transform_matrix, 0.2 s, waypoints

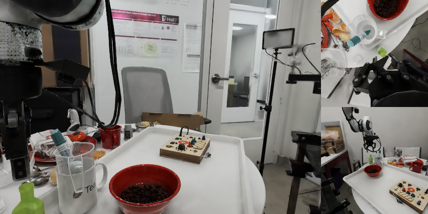R 670 303 154, 0 -1 -100, -85 52 0, 52. Camera 348 474 310, 40 -90 -18, -91 -41 2
matrix: -0.524 -0.852 -0.001 0.670 -0.852 0.524 -0.008 0.303 0.007 -0.003 -1.000 0.154; gripper: 0.052

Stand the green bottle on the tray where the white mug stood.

matrix: -0.526 -0.851 -0.002 0.666 -0.851 0.526 -0.006 0.306 0.006 -0.001 -1.000 0.137
